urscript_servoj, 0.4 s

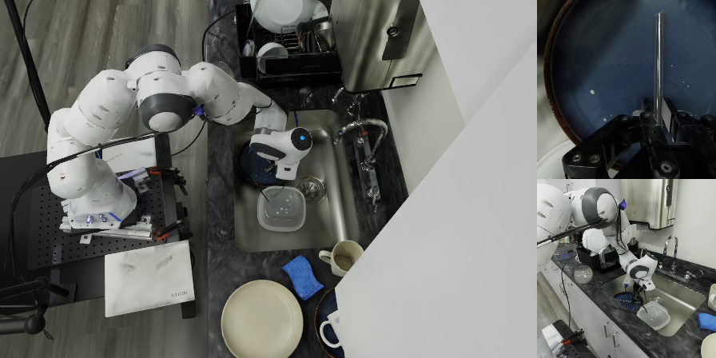R joints 2 42 0 -110 28 140 38, 562 69 -116, -16 29 -94, 87 50 0, 17. Camera 394 -605 1152, 10 44 -89, 98 -20 1
servoj([0.0423, 0.7406, -0.0046, -1.9184, 0.4827, 2.4471, 0.6584])
rq_move(206)

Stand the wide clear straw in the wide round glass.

servoj([0.0489, 0.7720, -0.0079, -1.8832, 0.4782, 2.4451, 0.6768])
rq_move(254)
